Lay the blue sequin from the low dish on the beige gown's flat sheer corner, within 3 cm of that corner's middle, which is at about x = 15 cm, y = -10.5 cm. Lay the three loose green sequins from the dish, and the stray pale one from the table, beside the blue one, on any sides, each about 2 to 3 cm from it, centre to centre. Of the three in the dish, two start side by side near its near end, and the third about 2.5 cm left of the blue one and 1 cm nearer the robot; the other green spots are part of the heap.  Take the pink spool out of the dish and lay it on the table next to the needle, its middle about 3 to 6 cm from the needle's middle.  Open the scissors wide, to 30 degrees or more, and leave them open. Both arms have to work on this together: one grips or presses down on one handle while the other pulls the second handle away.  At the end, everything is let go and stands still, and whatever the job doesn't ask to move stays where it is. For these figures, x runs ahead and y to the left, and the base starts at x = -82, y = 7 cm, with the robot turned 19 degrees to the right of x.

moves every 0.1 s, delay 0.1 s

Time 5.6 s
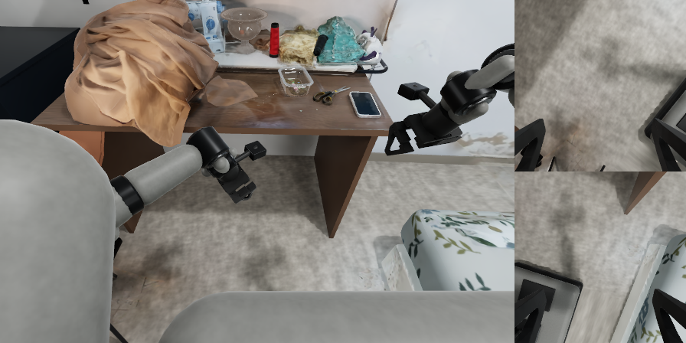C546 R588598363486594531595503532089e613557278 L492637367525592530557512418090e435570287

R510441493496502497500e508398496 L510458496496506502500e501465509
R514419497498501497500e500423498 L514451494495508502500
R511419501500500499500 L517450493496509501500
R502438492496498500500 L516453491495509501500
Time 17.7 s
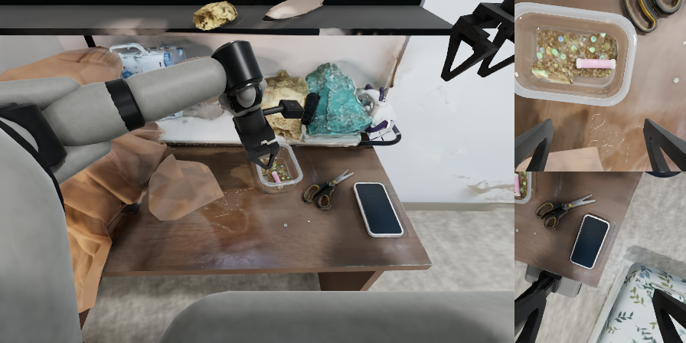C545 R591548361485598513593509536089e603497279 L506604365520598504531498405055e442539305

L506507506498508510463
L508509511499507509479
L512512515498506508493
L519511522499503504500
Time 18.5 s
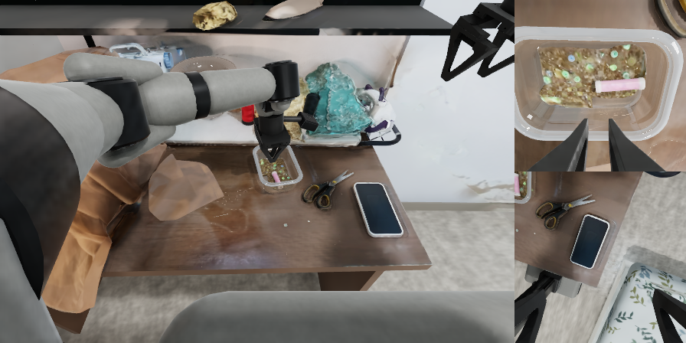C545 R591548361485598513593509536089e603497279 L513612377505600500523499403017e462537313

L512506510
L509507509
L508505507
L507503506
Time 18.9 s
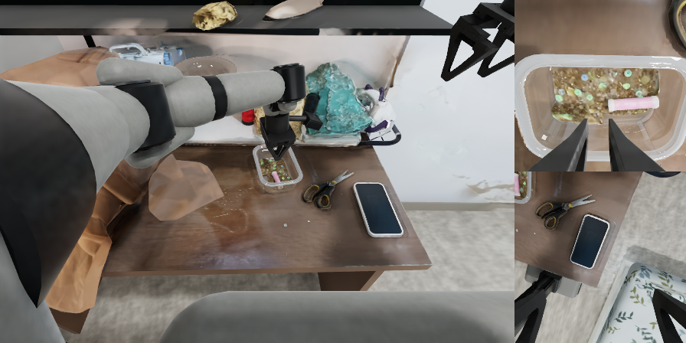C545 R591548361485598513593509536089e603497279 L517615381505600500523499403017e469538315

L506503506
L505503506
L505503505
L505502504
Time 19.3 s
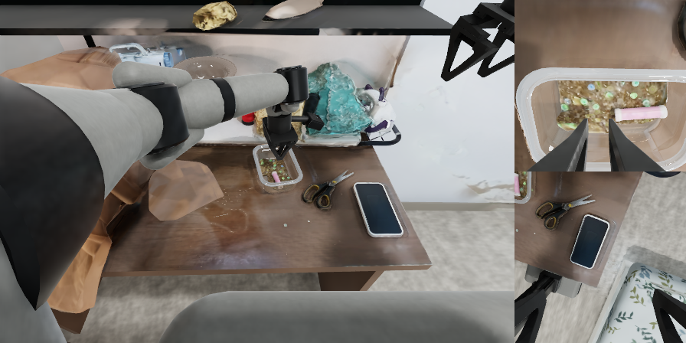C545 R591548361485598513593509536089e603497279 L518617383506600500523499403017e472539315

L504501502
L503500501
L501499501
L501499502
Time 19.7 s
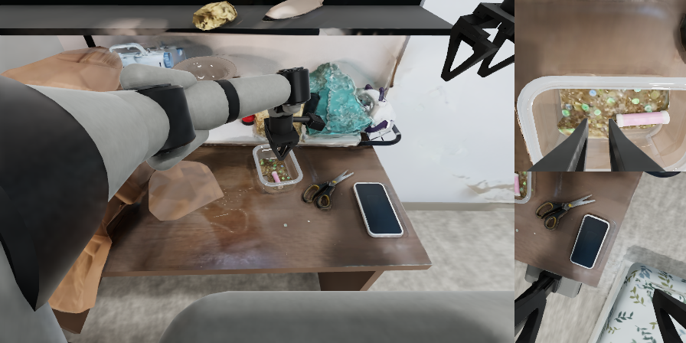C545 R591548361485598513593509536089e603497279 L519617384506600500522499403017e473540315

L501498501
L501499501
hold
hold
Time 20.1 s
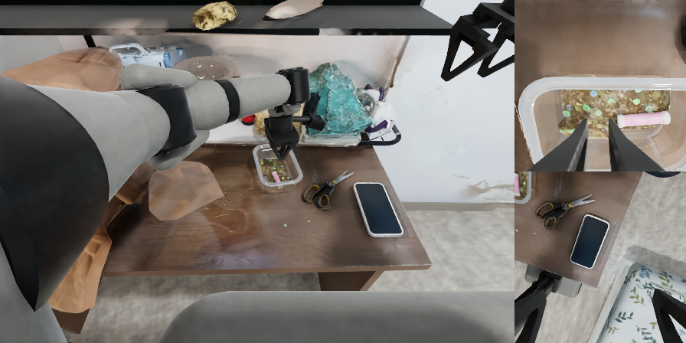C545 R591548361485598513593509536089e603497279 L519617384506600500522499402017e473540315

hold
L501502501
L502504501
L502504501
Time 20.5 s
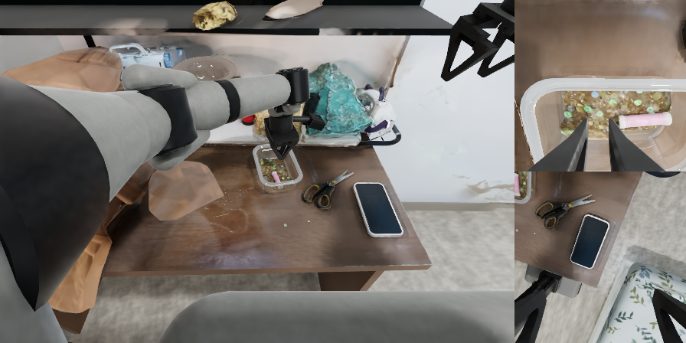C545 R591548361485598513593509536089e603497279 L519618384506600500522499402017e474540315

L503504501
L503504502500501500500
L502504501
L502504501
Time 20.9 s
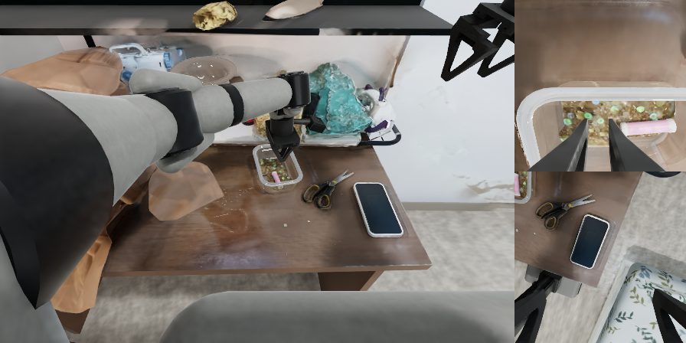C545 R591548361485598513593509536089e603497279 L520620385506600500521498402017e475541316

L503505502
L503504501
L503504500
L502504501
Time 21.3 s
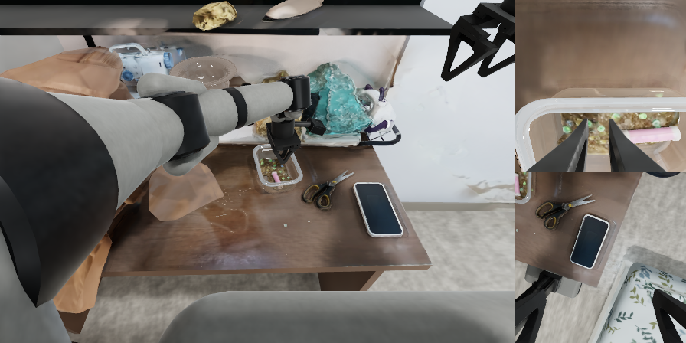C545 R591548361485598513593509536089e603497279 L521622385506600499521498402017e477542316

L501503502
L501505501
L500505501
L500504500
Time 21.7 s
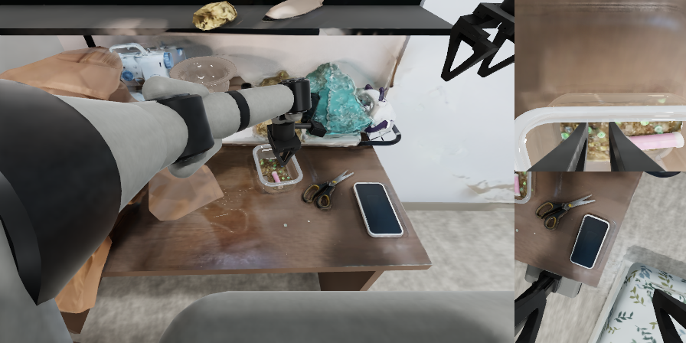C545 R591548361485598513593509536089e603497279 L521624385506600498521497402017e478543316

L500503501
L500502502
L500502502
L500502501
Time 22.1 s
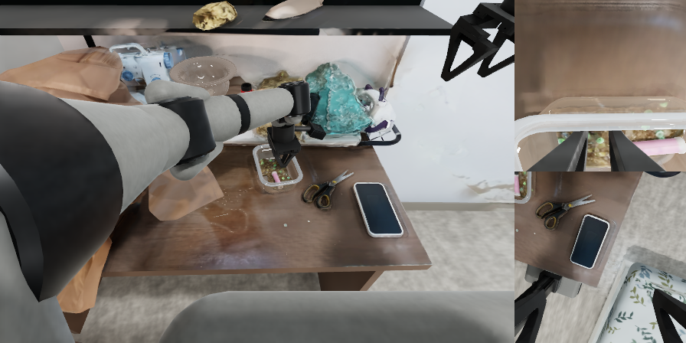C545 R591548361485598513593509536089e603497279 L521626385506600498521497402017e478544316

hold
L500501502
hold
L500501501
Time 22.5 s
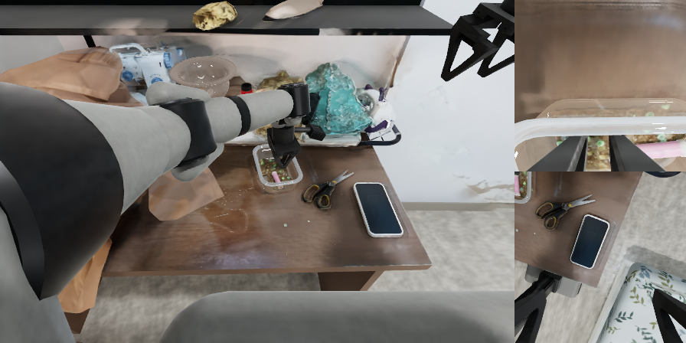C545 R591548361485598513593509536089e603497279 L521626385506600498521497402017e479545316

L500501501
L500501501
L500501502
L500501502
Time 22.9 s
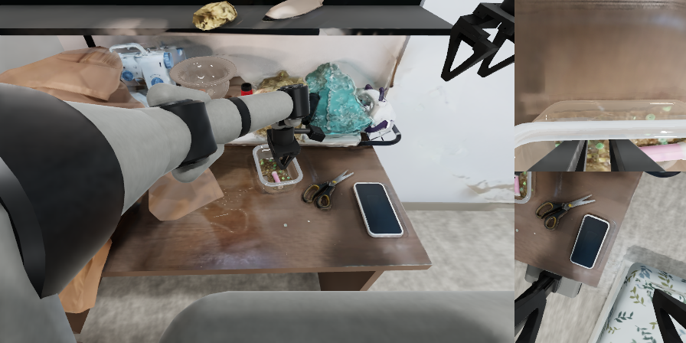C545 R591548361485598513593509536089e603497279 L521627385506600498521497402017e479545316

hold
L500501501
hold
L500502501
L500503501
L500503500
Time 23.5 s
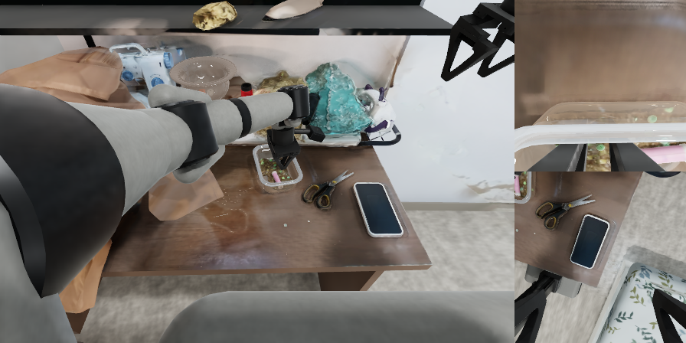C545 R591548361485598513593509536089e603497279 L521628385506600499521497402017e479545316

L500500500
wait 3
L500500500500500500491
L500500500500500500491
L500500499500500500495
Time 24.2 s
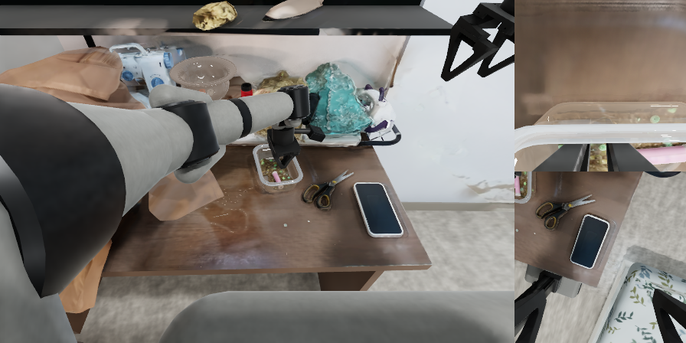C545 R591548361485598513593509536089e603497279 L522628385506600499521498402006e479545316

hold
hold
hold
hold
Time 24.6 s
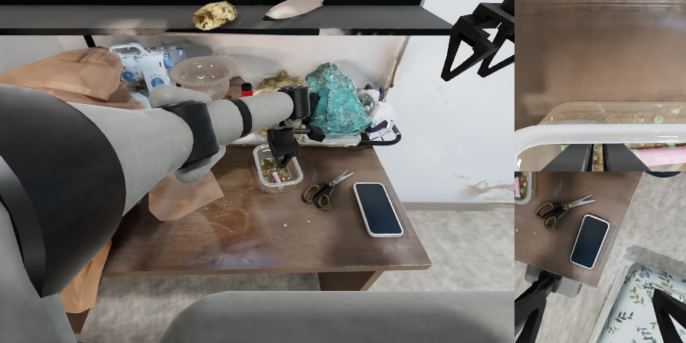C545 R591548361485598513593509536089e603497279 L522628385506600499521498402006e479545316

hold
L500493500
L500487500
L502475500
L500465502
L499462503
L500466502
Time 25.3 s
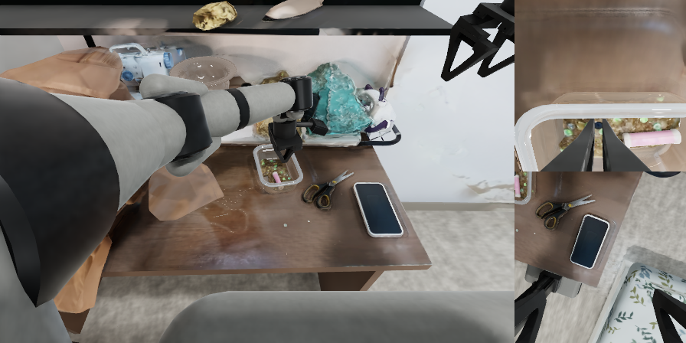C545 R591548361485598513593509536089e603497279 L522618385507600500520498402006e477541316

L499480500
L499490500
L500496499
L501497499
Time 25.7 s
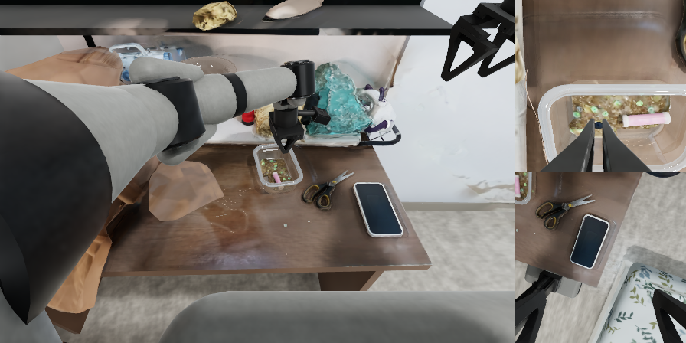C545 R591548361485598513593509536089e603497279 L522614386506600500520499402006e476538316

L501496499
L500497499
L500498500
L501497500
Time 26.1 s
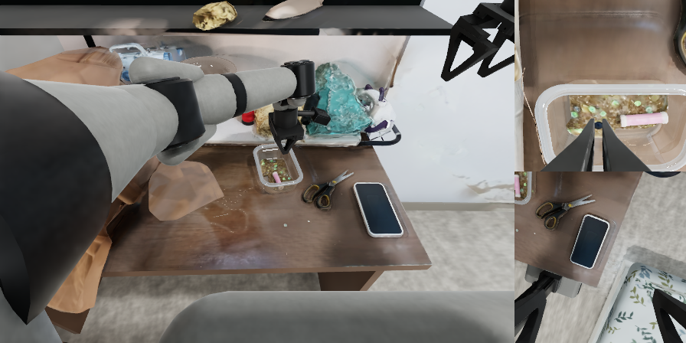C545 R591548361485598513593509536089e603497279 L522614385506600499520498402006e475538316

L501498500
L501498501
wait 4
L485499497
L471499493
L458500492
L468501497
L471500496
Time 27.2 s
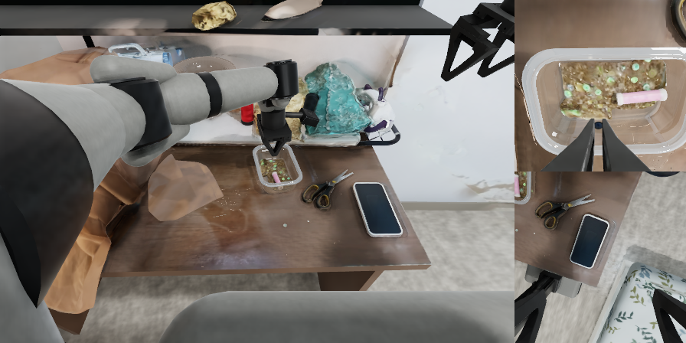C545 R591548361485598513593509536089e603497279 L512614383507600499520497402006e466537314

L472499492
L466499490
L470501497
L473502496
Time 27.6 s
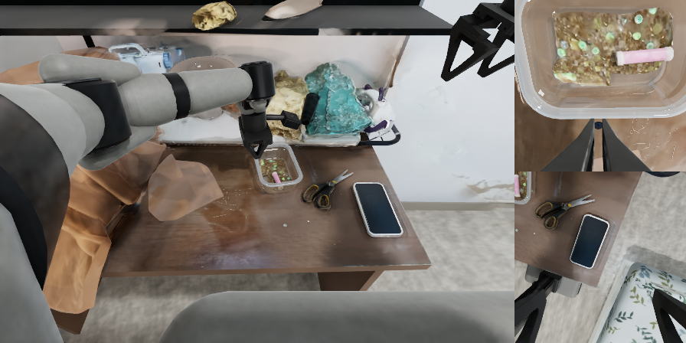C545 R591548361485598513593509536089e603497279 L498614380506600499522497403006e455536311

L473502493
L467503489500501501500
L471504495
L475504494
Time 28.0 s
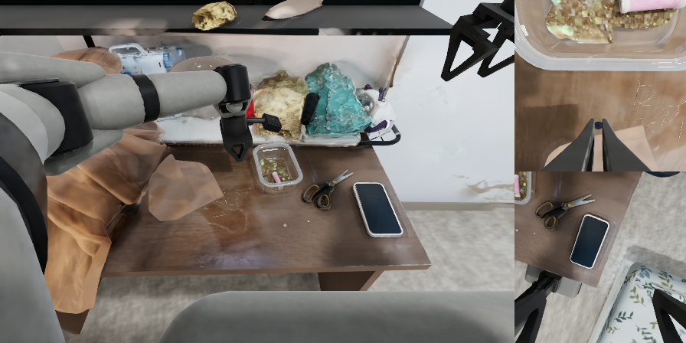C545 R591548361485598513593509536089e603497279 L487615377504600498523498403006e446534307

L475503493501501500500
L466505490501501501500
L472504494
L475503494501500501500
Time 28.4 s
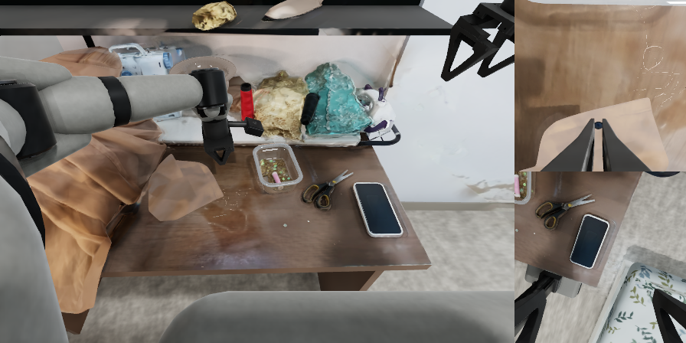C545 R591548361485598513593509536089e603497279 L478615375503600500522499402006e441532303

L474504492501501501500
L468506489
L473506492
L477508492500500501500
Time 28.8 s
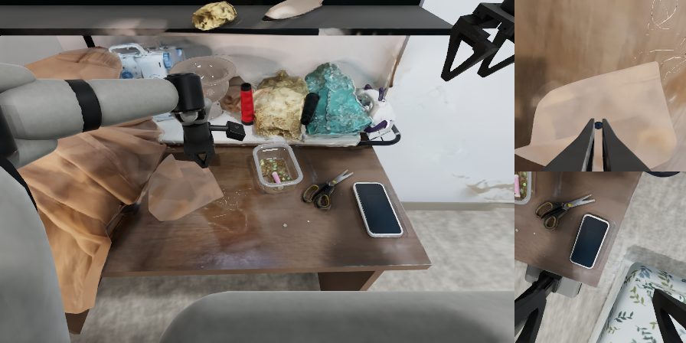C545 R591548361485598513593509536089e603497279 L467616372501600501522501402006e435531298

L479511492
L478512491500501501500
L478510493
L490512497
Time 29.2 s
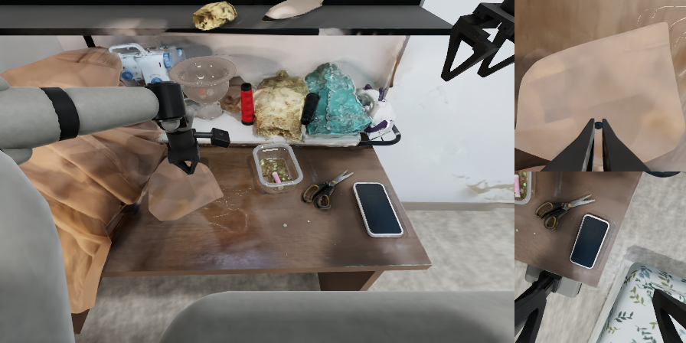C545 R591548361485598513593509536089e603497279 L459619369500600501522501402006e432531295

L498514499
L500515499
L499513500
L498510502
